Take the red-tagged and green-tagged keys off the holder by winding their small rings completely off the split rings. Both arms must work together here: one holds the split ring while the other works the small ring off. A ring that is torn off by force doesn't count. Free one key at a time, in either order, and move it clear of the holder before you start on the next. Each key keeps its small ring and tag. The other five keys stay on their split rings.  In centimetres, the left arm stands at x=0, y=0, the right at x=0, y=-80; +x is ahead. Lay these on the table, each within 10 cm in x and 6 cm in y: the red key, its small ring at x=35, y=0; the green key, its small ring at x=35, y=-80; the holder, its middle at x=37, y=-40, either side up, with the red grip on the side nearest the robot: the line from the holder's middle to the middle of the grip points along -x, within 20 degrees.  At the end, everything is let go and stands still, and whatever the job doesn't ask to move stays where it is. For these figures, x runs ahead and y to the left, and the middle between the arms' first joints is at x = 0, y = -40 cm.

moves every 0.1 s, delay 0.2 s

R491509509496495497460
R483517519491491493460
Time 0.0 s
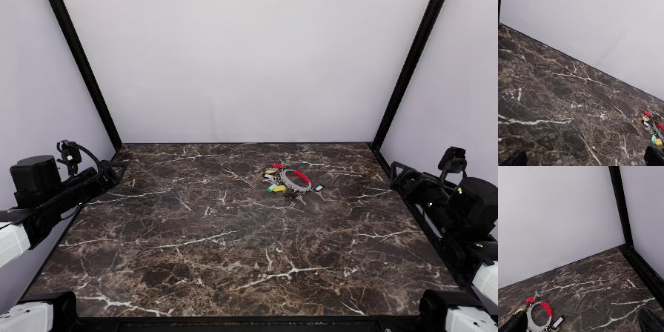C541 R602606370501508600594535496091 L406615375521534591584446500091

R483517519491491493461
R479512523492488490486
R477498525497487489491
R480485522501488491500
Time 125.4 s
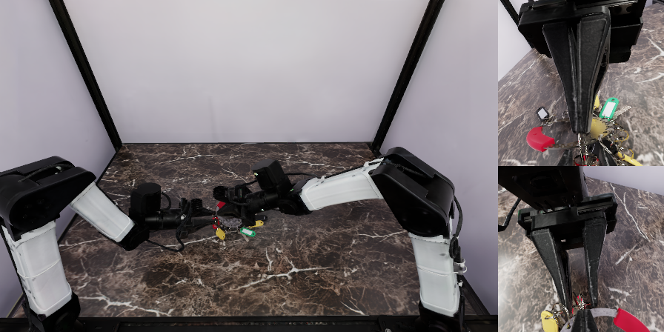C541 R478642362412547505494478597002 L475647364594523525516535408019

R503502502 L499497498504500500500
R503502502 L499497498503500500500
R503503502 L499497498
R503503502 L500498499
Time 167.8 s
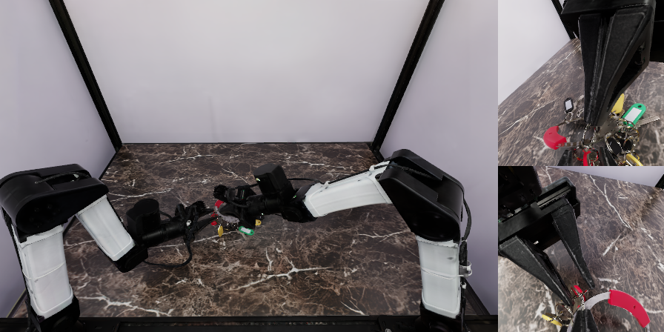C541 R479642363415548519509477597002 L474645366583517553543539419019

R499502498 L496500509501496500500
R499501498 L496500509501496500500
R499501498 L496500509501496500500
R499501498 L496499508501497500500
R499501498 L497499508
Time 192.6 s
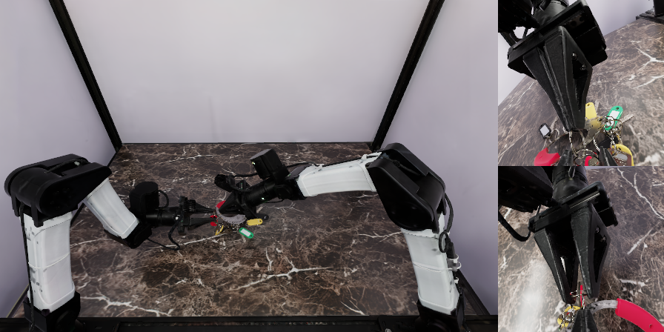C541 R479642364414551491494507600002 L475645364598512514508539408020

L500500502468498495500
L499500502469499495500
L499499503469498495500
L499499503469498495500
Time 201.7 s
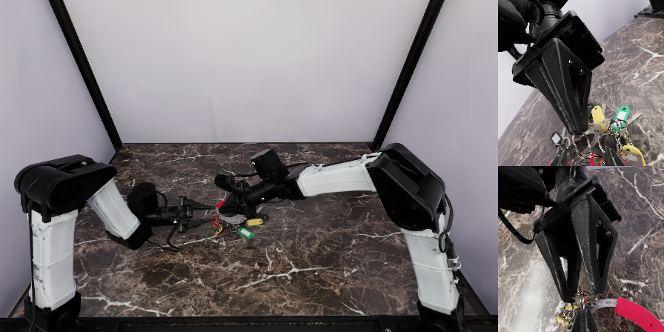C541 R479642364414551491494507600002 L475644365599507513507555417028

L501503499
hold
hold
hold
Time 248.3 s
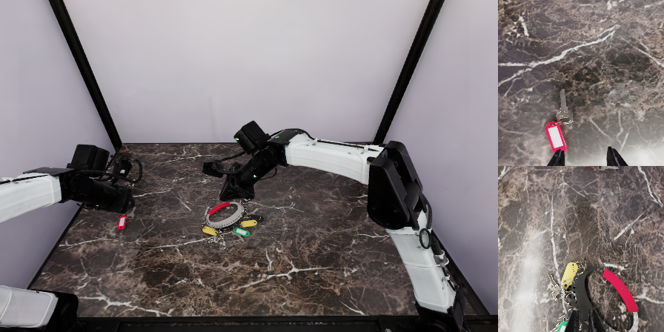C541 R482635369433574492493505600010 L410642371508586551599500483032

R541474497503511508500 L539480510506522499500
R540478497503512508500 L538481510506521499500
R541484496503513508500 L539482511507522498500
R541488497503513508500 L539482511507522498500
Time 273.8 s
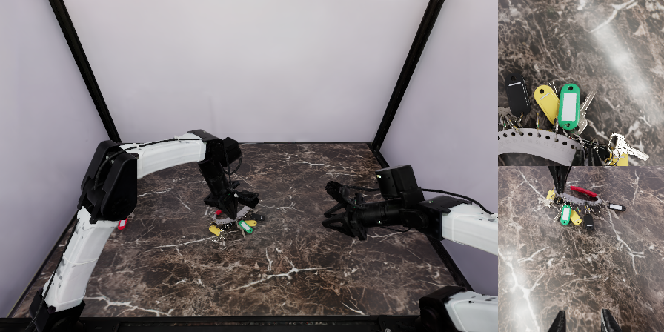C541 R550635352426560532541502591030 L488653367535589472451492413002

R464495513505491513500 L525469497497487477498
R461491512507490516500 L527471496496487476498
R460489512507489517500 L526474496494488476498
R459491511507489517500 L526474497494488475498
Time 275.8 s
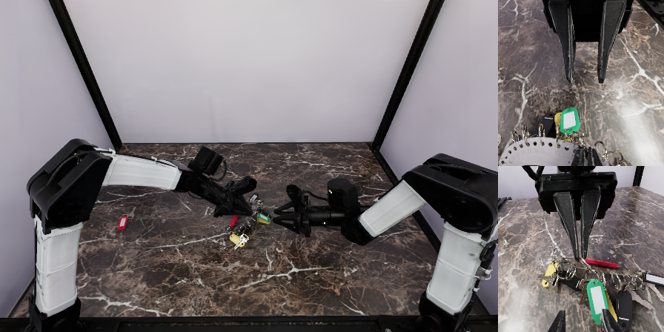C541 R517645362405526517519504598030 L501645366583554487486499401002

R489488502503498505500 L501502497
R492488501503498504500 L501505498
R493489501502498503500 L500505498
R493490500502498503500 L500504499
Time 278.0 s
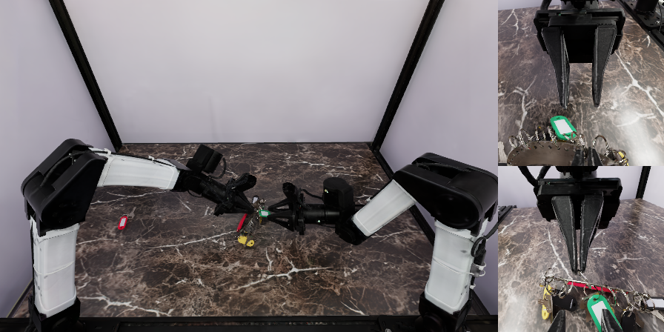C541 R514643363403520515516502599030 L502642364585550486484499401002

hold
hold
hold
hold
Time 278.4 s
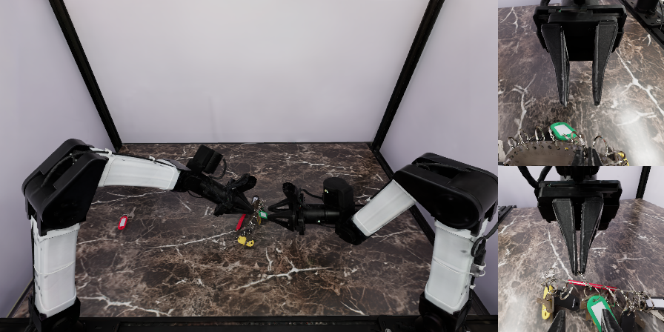C541 R514643363403520515516502599030 L502642364585551486484499401002

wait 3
R497499501504494499494
R494498502508487498494
R492499503511481497488
R493506500511477495490
R497515498509476492493
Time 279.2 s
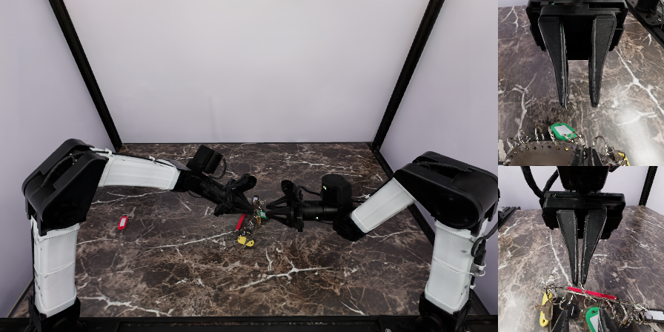C541 R511639364402518511510496599023 L502642365585551486484499401002

R498519496508476491500
R499519494508476491500
R500519492507476492500
R504522491503481492500
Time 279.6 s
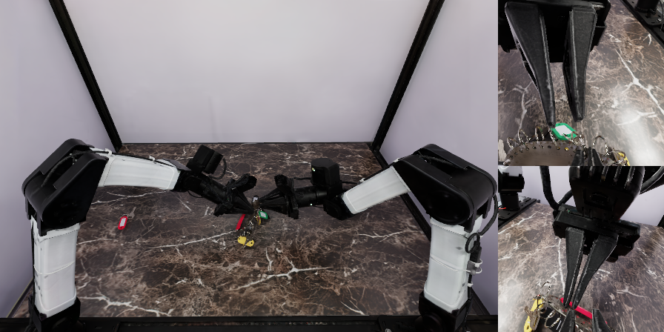C541 R507636367402520494489480597015 L502642365585551486484499401002

R505524488498487493500
R506524486495493494500
R504522487493496496500
R501518490494497497500
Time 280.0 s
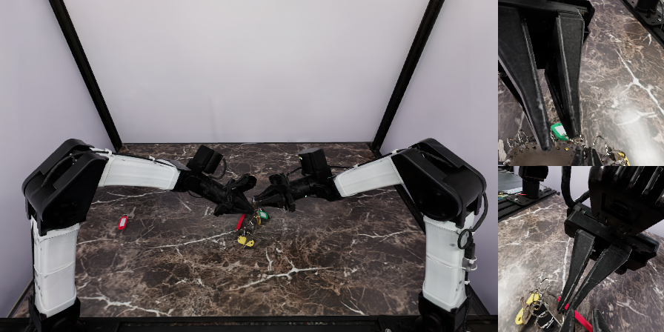C541 R505637367405525481473470592015 L502642365585551486484499401002

R501516491494497497500
R502515492494498497500
R503513493494498498500
R503513493494498498500
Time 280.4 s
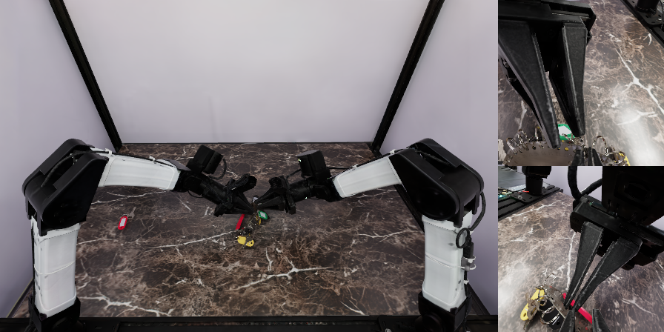C541 R505638366406526480472472592015 L502642365585551486484499401002

R503513493495498498500
R503513493495498498500
R503512493495498498500
R502511494496499498500 L501498501
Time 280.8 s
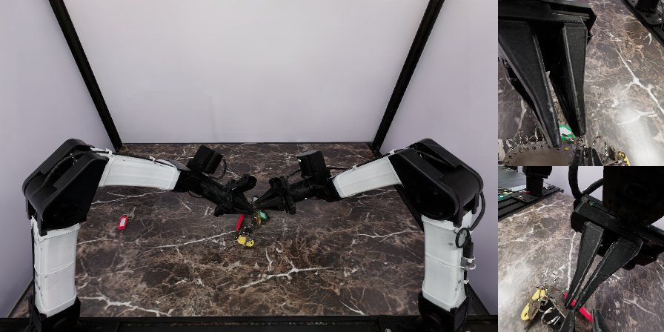C541 R505639366406526479472472592015 L502643365585551486484498401002

R502509495496499498500 L501497501
R502505497 L501496501
R502502497 L501496501
R501499498 L501496501
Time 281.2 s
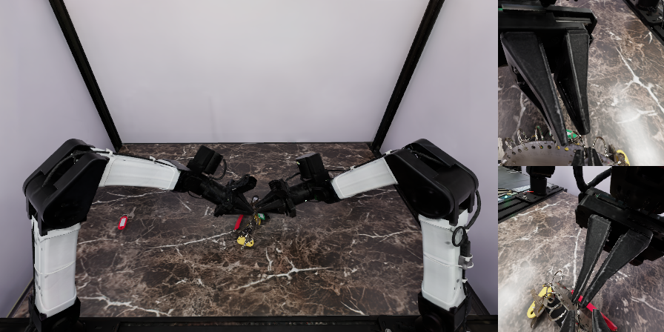C541 R505641365406527477470476592015 L502643364584552486485498401002

R501498499 L501496500
R501498499 L501496500
R501498499 L501497500
L501497500
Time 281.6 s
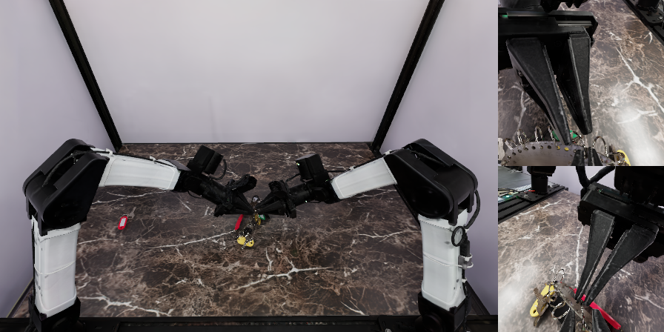C541 R506642365407527476470477593015 L502643365585552486485498401002

R500498500 L501498500
R500497500 L500498499
R499497500
R500497501
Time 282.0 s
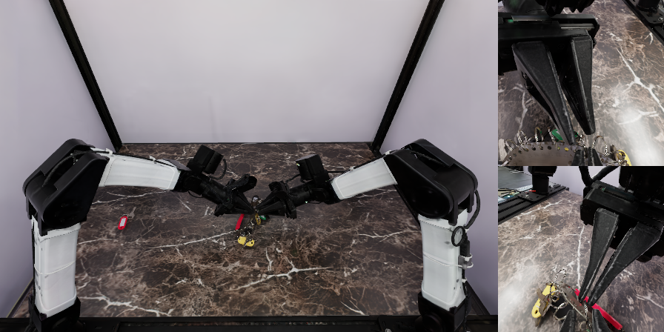C541 R506642364407527476470478593015 L502643365585551486484499401002

R500497501
R500497501
R499498502
R498499504
R499499504
R499499504
R498499503
R498499503
R498499503
R498499504
R498499503
R498499503
R498499503
R499500503
R499501502
R500503500
R500503499
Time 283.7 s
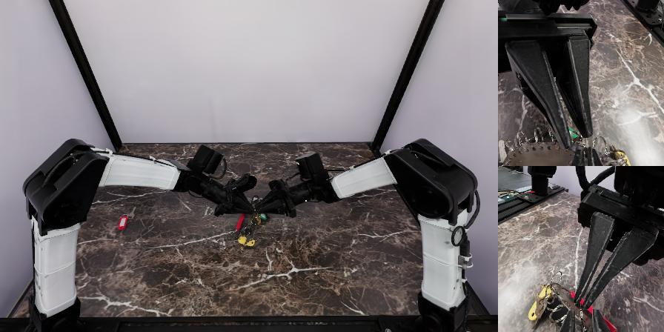C541 R505641365407527476470476592015 L502642365585551486484499401002

hold
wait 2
R500500500500500499494
R500500500500500499494
R500500500500500499491
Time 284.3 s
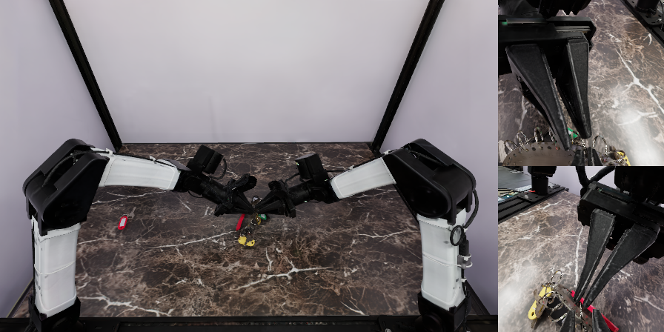C541 R505642365407527476469477592014 L502642365585551486484499401002

R500500500500501500493
hold
hold
hold
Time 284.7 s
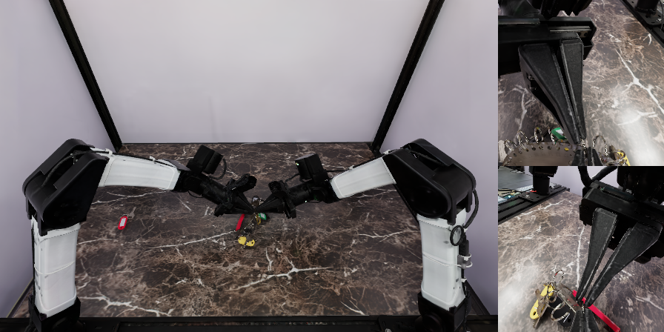C541 R505642365407527475469477592003 L502642365585551486484499401002

hold
hold
hold
hold
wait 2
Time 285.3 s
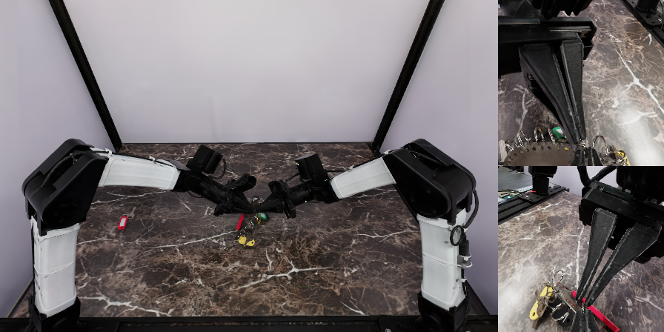C541 R505642365407527476469477592003 L502642365585551486484499401002

hold
hold
hold
L500501500500500501514
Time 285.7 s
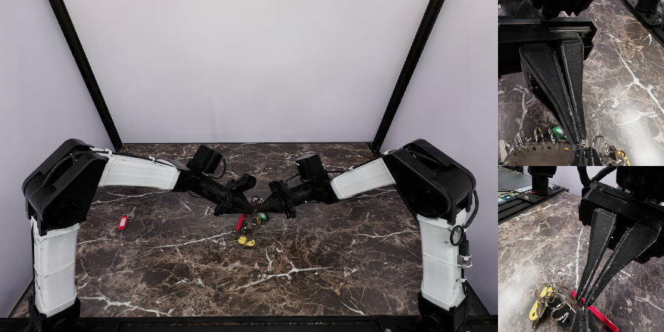C541 R505642365407526476470477592003 L502642365585551486484499401002

L500500500500500501511
L501500500500500500509
hold
R501498497 L500502500
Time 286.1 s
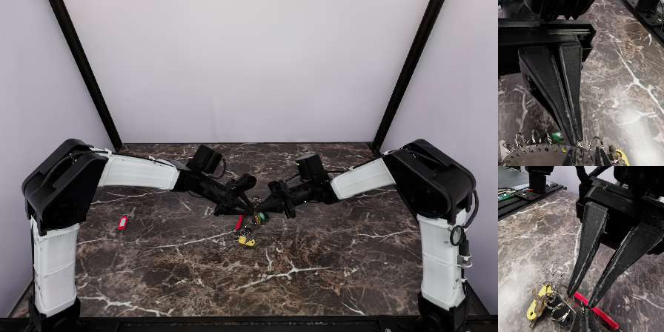C541 R505642366406527478471476593003 L502642365585551486484499401013

R501498497 L500503501
R501498496496503501499 L500502501
R500498495493509501499 L500502501
R500497495490514501499 L500502501
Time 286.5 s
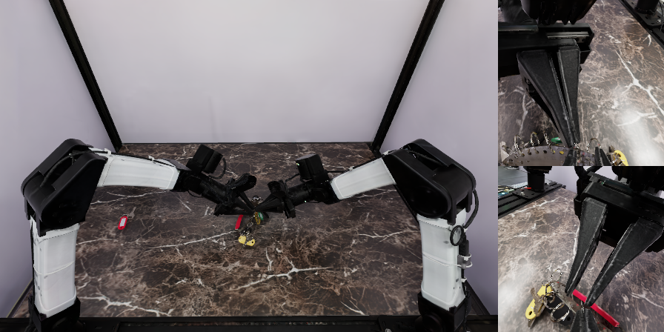C541 R505643366406528478471476593003 L502642365585550486484499401013

R498491500491518502499 L500502501
R495484505493519503499 L500502501
R495483508493521504499 L500502501
R496483509492522504499 L500502501
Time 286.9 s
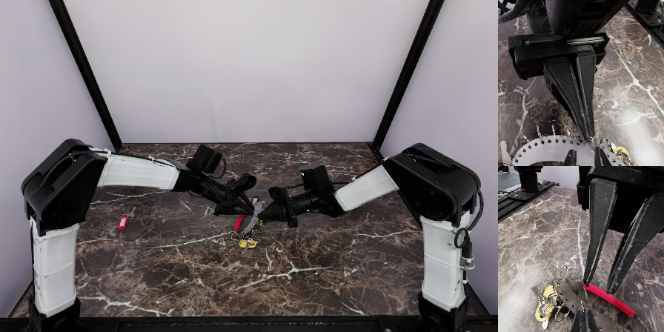C541 R507646362405528485481487597003 L502642365585550486484499401013

R496484509492522504499 L500502500
R496484509492522504499 L500502501
R496483509493523504499 L500502501
R497484510496518504499
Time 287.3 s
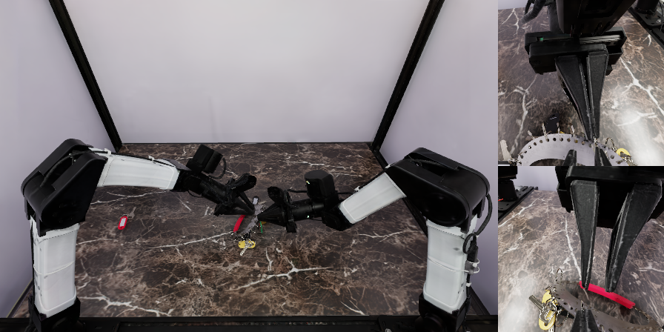C541 R506646361404528500499497600003 L502642365585550486484499401013

R498484511498512504499 L500502500
R499485512501508505499 L500502500
R499486510502505504499
R499487509503504504499
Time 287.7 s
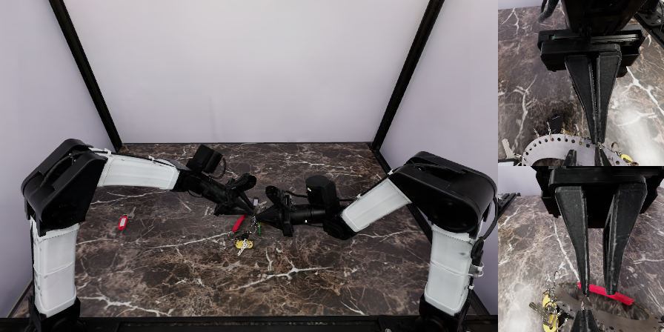C541 R505645360405529510512503599003 L502642365585550486484499401013

R499488507503503503499
R499489506503502503499
R500491504502501503499
R500492503
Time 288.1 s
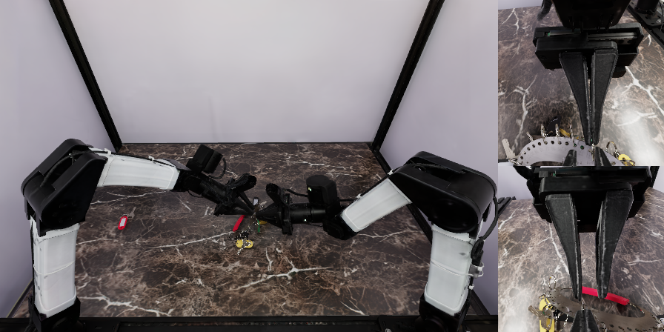C541 R505644362405528513515503599003 L502642365585550486484499401013

R500495502
R500498501
hold
hold
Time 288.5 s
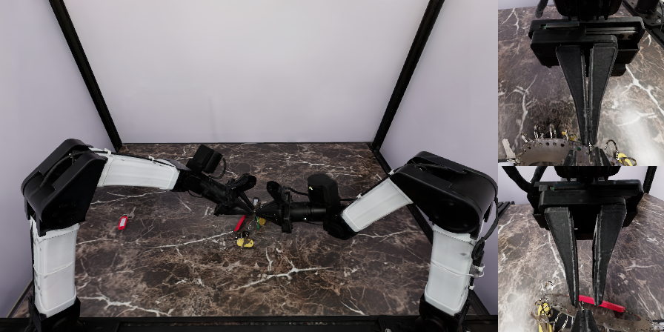C541 R505642363404525514516502599003 L502642365585550486484499401013

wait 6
L501501500
L501502499
L501502499
L501501499
L501501498
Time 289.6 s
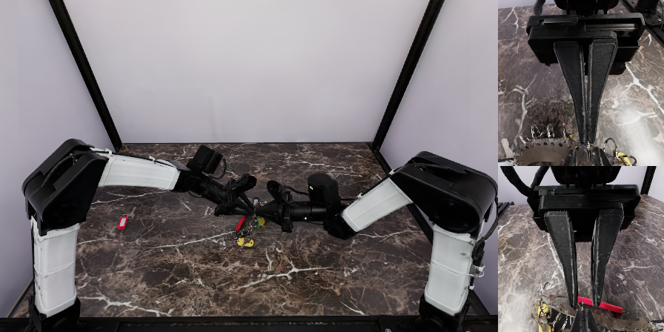C541 R505642363404525515516502599003 L502642365585551486484499401013

L501501498
L500502498
L500502499
L499502500
L499502500
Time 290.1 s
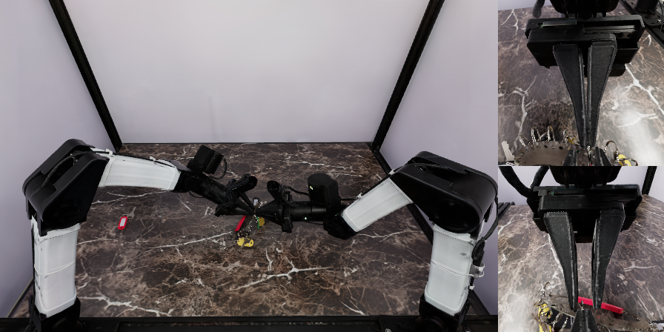C541 R505642363404525514515502599003 L503642364585550486484500401013

L499502500
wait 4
L500500500500499501494
L500500500500499501494
L500500500500500501491
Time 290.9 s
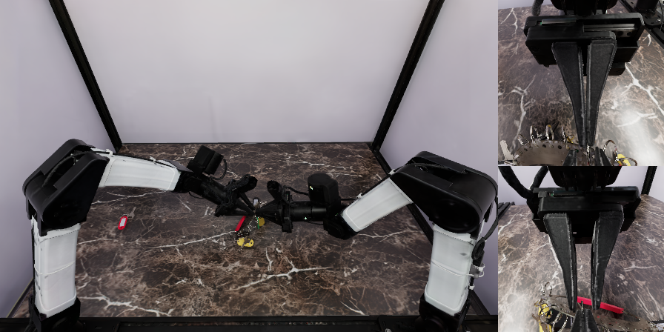C541 R505642363404525514515502599002 L503642364585550486484499401011

L499500501500500501495
hold
hold
hold
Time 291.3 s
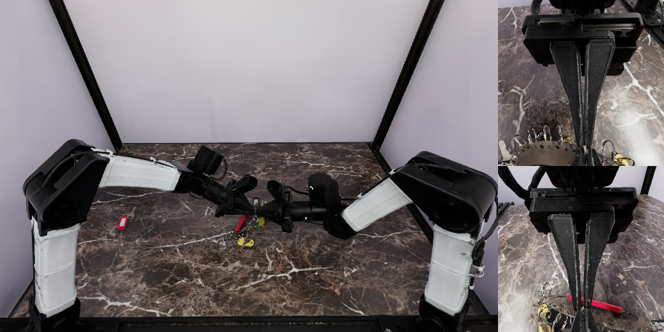C541 R505642363404525515516502599002 L503643364585550486484499401002

hold
hold
hold
hold
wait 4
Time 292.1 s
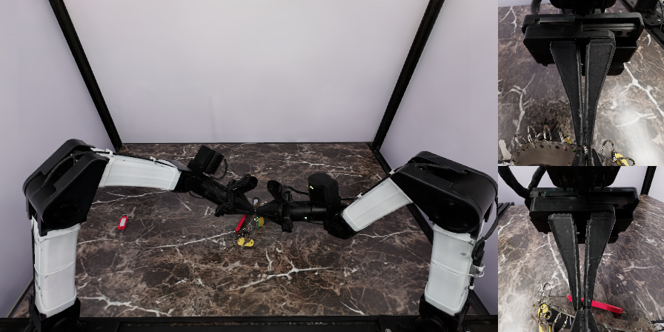C541 R505642363404525515516502599002 L503642364585551485484498401002

hold
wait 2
R500501500500500499525
R500501500500501499525
R501501500500501499520
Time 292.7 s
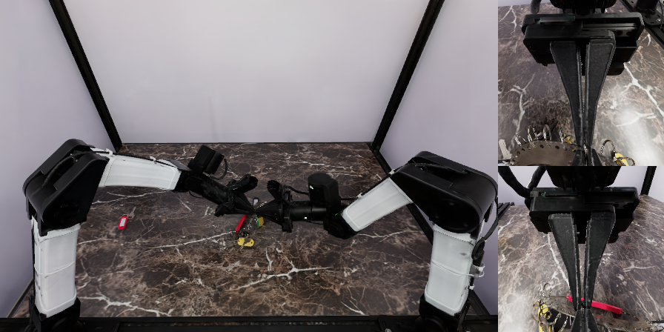C541 R505642363404525514515502599006 L503643364585551485484498401002

R502503499 L502497501
R503503500 L502495501
R502503500 L502495501
R507502498 L502495501
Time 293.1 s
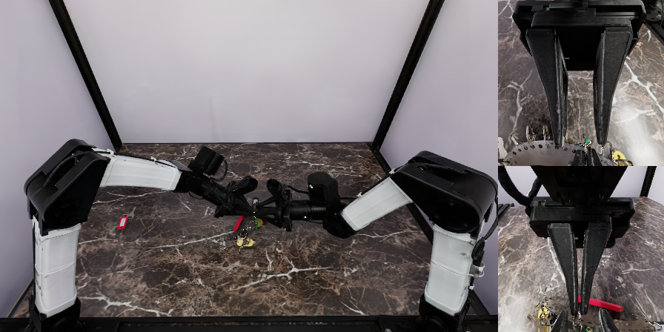C541 R504641363404524515515502599026 L502644364584553485484498401002

R512500498 L502495501
R516502497500501500500 L502495501
R518505495500501501500 L502495501
R516510496501502503500 L502496501
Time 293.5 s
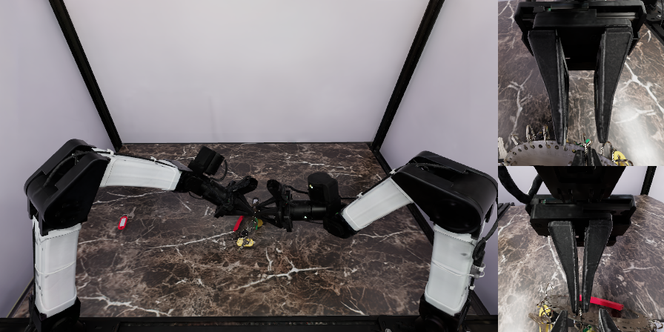C541 R505641363404525515516502599026 L502644364584553485484498401002

R511509496502502505500 L501496500
R506507497503502507500 L501497500
R504510498502503506500 L500497499
R503511499501503506500 L500498499
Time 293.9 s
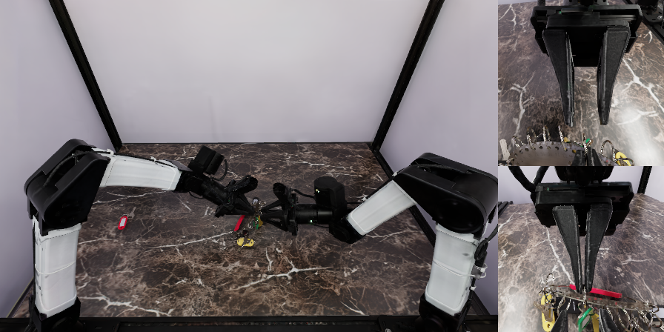C541 R509643362404524517517501598026 L503643364584552486484499401002

R502510499501503506500 L500498499
R501508499501503505500 L500498499
R502506499500503504500 L500498499
R503503499500503503500 L500498499
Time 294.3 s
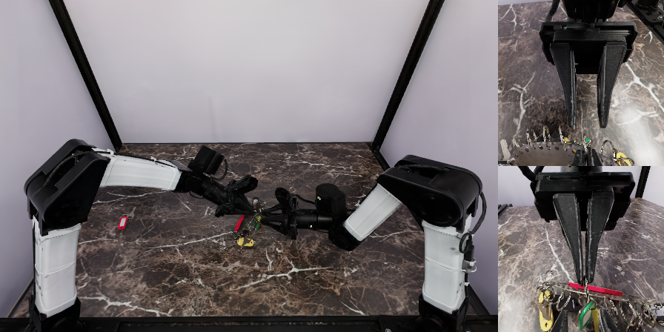C541 R509646362404520518518501598026 L503643364584552486484499401002

R503501499499502502500 L500498499
R503504498 L500498499
R503506498 L500498499
R503506498 L500498499
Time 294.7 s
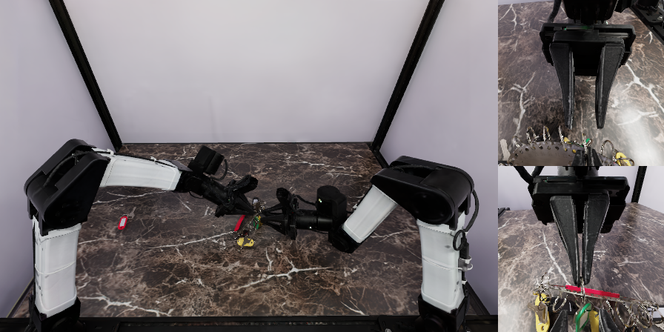C541 R509646362403517520520500598026 L503643364584552486484499401002

R503506498 L500498499
R502505499 L500498499
R501502500
hold
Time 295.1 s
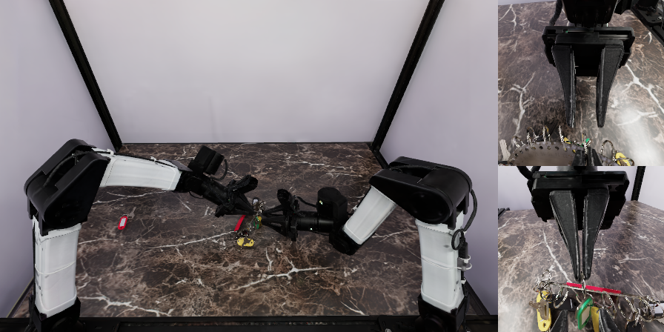C541 R509647362404517520521502598026 L503643364584552486484499401002

hold
hold
hold
R498501500496503501500
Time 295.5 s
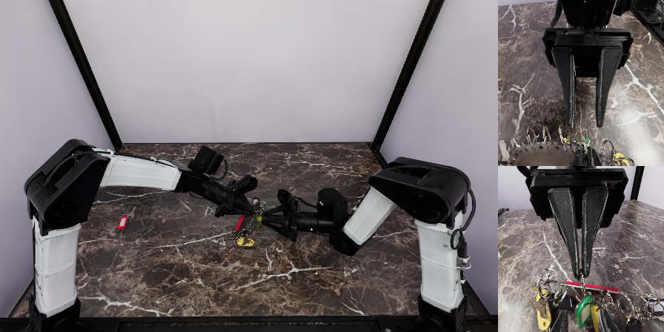C541 R510647362404517520521502598026 L503643364585551485484499401002

R496501500491506503500
R495501501487508504500
R495501501484510505500
R496500504483511506500
R496499505483512506500
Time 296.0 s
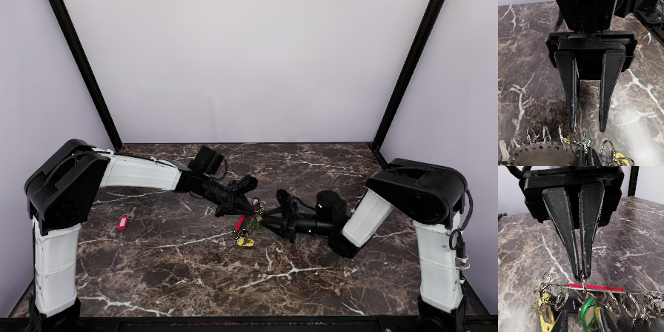C541 R508648361404517523525510596026 L503643364585551485484499401002

R496500505483512506500
R496500505483512506500
R497500504487509505500
R499499504492507503500
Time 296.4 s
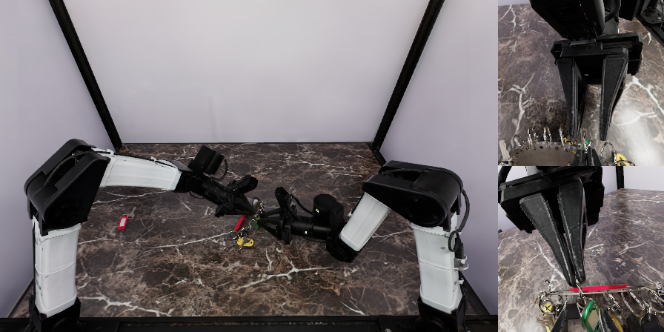C541 R507648362406517530534526591026 L503643364585551485484499401002

R501499504496504502500
R501499503498502501500
R500499502
hold
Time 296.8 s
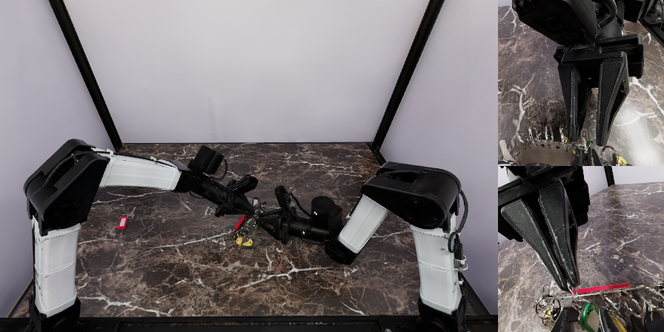C541 R506648362408517534538535586026 L503643364585551485484499401002

hold
hold
hold
hold
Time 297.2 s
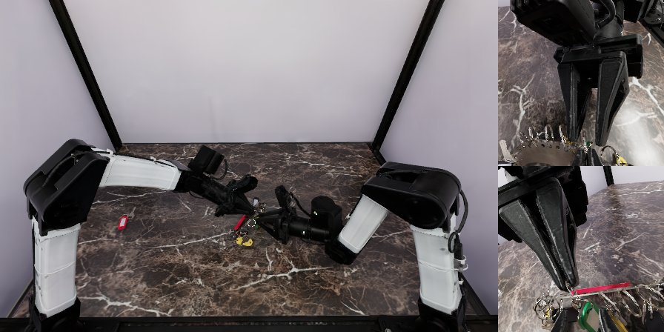C541 R506648362408517535539535585026 L503643364585551485484499401002

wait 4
R497497501
R495496501
R493497503
R491497504
R491498504
R494501503
R497503502
R497503501
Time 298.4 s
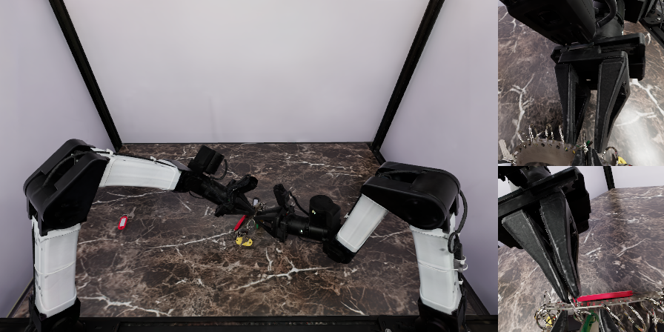C541 R505647363408516535538535586026 L503643364585551485484499401002

R497502501
R497502501
R498502501
R500502501
